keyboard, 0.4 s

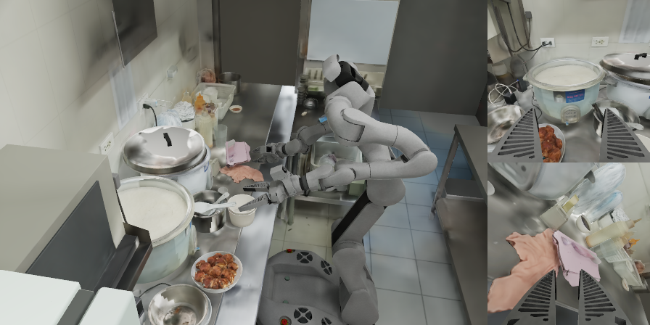R 58 1292 1946, -64 54 55, -2 -73 69, 43. L -1 1069 1310, -91 39 11, 13 3 99, 119. Camera 1402, 0 56 83, 100 0 0

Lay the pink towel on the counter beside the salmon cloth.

R> a13 f18 s8 i13 q6 l4
